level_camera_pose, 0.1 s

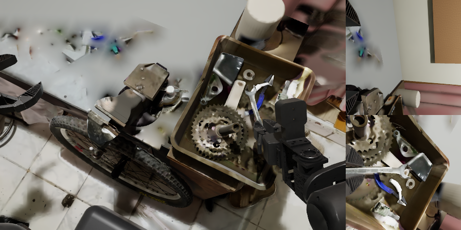R 235 695 197, -8 79 61, 98 -6 20, 11. L -326 616 316, 66 27 70, 73 3 -69, 94. Camera 1569, 1 95 31, 100 -1 0
R559674299492579561598494520011 L419654329566527570573503431094

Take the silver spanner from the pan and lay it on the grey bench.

R556669301483578560593493536000
